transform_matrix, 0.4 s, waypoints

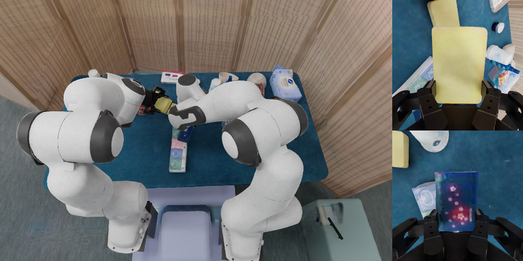R 440 30 109, 0 -1 -100, -19 -98 1, 47. L 494 159 185, 28 -56 -78, 71 -42 56, 63. Camera -154 -42 1141, 48 3 -88, 8 -100 1
right matrix: 0.982 -0.190 -0.004 0.440 -0.190 -0.982 -0.007 0.030 -0.003 0.008 -1.000 0.109; gripper: 0.047
left matrix: 0.641 0.713 0.285 0.494 0.714 -0.417 -0.563 0.159 -0.283 0.564 -0.776 0.185; gripper: 0.063

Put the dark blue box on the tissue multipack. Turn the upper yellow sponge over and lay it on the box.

right matrix: 0.999 0.054 -0.004 0.372 0.054 -0.999 -0.005 0.070 -0.005 0.005 -1.000 0.089; gripper: 0.030
left matrix: 0.933 0.269 0.238 0.436 0.304 -0.241 -0.922 0.198 -0.190 0.933 -0.307 0.203; gripper: 0.045
